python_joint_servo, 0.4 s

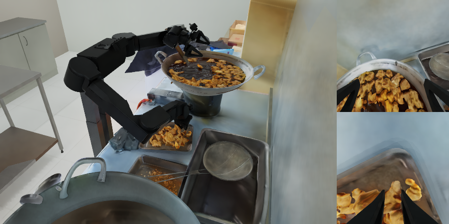R joints -59 7 91 -81 -57 -2 68, 401 92 40, 11 20 -97, 97 -25 6, 25. L joints 91 -50 -77 130 38 58 -82, 458 202 481, 94 0 -35, -12 -94 -31, 99. Camera 698 -1001 924, -28 78 -56, 94 34 0
right.servo_j([-1.033, 0.120, 1.593, -1.413, -0.996, -0.028, 1.188])
right.gripper.move(0.025)
left.servo_j([1.589, -0.866, -1.341, 2.272, 0.660, 1.007, -1.440])
left.gripper.move(0.099)

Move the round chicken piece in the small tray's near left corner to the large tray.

right.servo_j([-1.015, 0.118, 1.596, -1.425, -0.950, -0.102, 1.163])
right.gripper.move(0.027)
